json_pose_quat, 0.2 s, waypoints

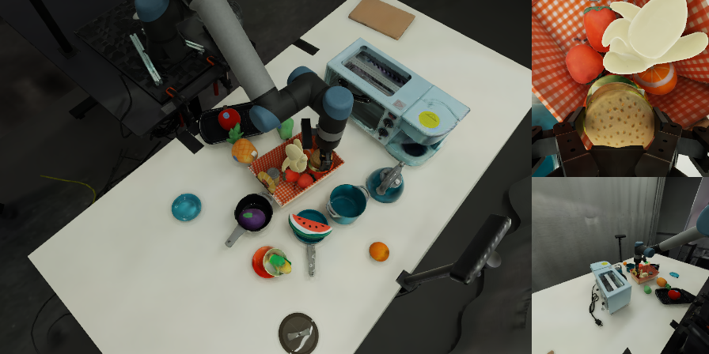R 731 19 108, 0 0 -100, -68 73 0, 65. Camera 963 -518 1066, -30 34 -89, 75 67 0
{"arm": {"position": [0.731, 0.019, 0.108], "rotation": [0.000, 0.364, -0.931, 0.001], "gripper": 0.065}}

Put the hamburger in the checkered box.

{"arm": {"position": [0.730, 0.019, 0.097], "gripper": 0.026}}
